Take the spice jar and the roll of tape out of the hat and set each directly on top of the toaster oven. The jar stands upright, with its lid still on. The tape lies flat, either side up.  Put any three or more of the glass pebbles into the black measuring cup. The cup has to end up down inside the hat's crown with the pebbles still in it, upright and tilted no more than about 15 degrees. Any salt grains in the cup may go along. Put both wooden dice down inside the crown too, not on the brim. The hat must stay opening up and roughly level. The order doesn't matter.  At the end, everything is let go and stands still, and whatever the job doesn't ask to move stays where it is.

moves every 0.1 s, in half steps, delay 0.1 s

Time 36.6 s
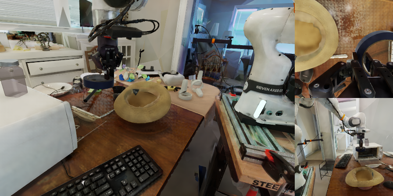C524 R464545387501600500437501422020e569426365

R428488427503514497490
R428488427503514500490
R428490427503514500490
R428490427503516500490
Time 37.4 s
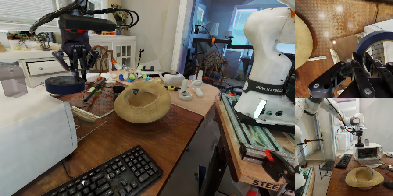C524 R447542364501600499431500428020e560438358

R425488430503514500490
R424490426503516500490
R424492426503516500490
R425506430501514502490
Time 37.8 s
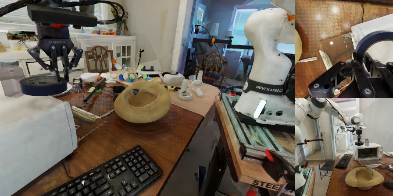C524 R438540354500600499428500431020e554446357

R430520442503512503490
R436530452501510504490
R446530463501510504490
R459522472501508502490
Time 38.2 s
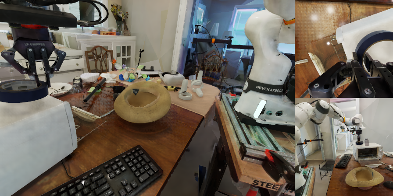C524 R429542345499600499426498433020e549455357

R473520481501508502490
R481518487501508502490
R488518489500506500490
R489518491500506500490
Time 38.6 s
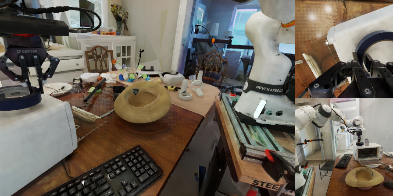C524 R426545343498600499425498434020e546462357

R492518491500506500490
R492512494500506500490
R498508494502506499490
R505502496502506496490
